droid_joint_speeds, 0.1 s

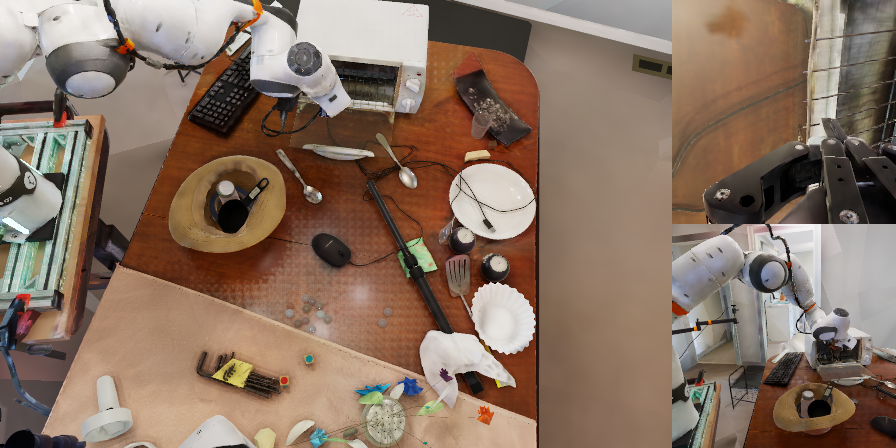R joints 8 57 14 -85 27 157 5, 721 295 84, 19 44 -88, 21 86 47, 0. Camera 660 -554 1078, 4 43 -90, 100 -8 0

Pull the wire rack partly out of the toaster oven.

[-0.07, -0.03, 0.03, -0.07, 0.01, 0.02, -0.05, 1.00]
